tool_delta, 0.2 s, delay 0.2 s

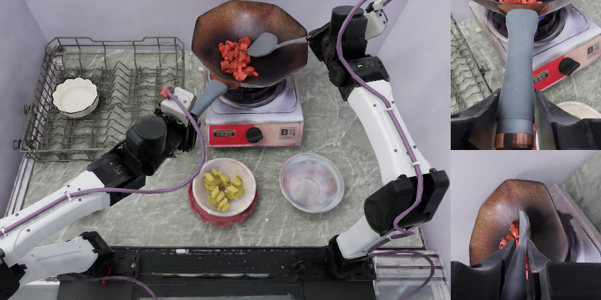R 243 606 659, 11 36 93, 66 67 -34, 12. L -53 698 465, 46 22 86, 88 1 -47, 35. Camera 956, 4 87 48, 100 -4 0

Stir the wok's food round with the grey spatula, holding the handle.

R471498471493474530488 L511500502500505500465
